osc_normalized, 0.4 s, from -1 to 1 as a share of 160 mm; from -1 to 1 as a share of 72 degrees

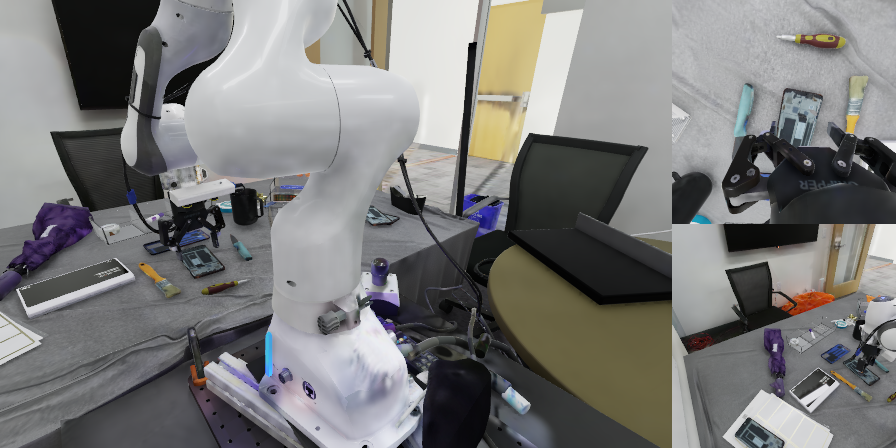R 491 8 35, -12 -3 -99, -12 99 -1, 88. Camera -315 224 433, 72 -58 -38, -63 -78 0

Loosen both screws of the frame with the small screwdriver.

[-0.334, 0.080, 0.083, -0.132, 0.242, 0.404, -0.91]
